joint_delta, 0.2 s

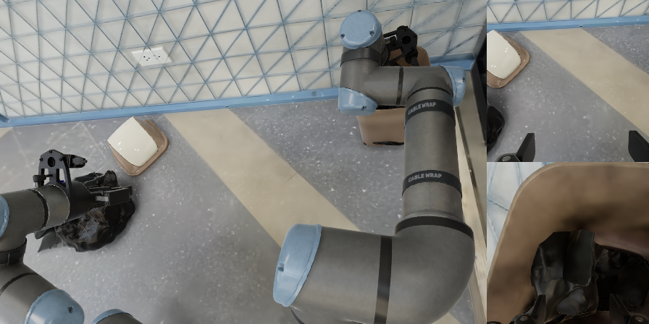R joints 84 -61 75 -124 -98 68, 777 -252 232, 32 -17 -93, -92 -28 -26, 62. L joints 71 -128 112 -102 -80 -16, 368 335 432, 49 1 -87, 0 -100 -1, 87. Camera 151 -199 1055, 39 32 -86, 13 -95 -29

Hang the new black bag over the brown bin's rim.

R504498502499499504499
